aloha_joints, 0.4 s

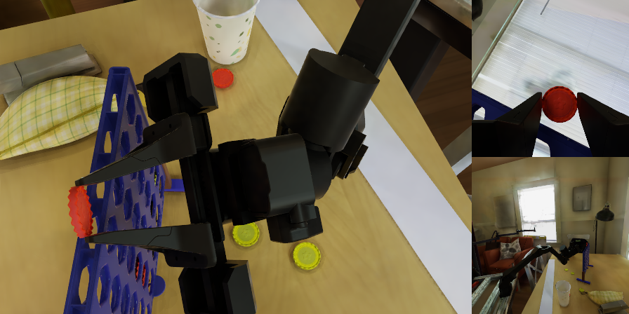R joints 15 151 103 83 25 -44, 642 94 266, 83 -22 52, -46 -79 40, 29. Camera 645 225 532, -30 -34 -89, -75 67 0
[0.259, 2.635, 1.799, 1.440, 0.437, -0.770, 0.34]

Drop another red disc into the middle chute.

[0.258, 2.656, 1.801, 1.457, 0.436, -0.761, 0.29]
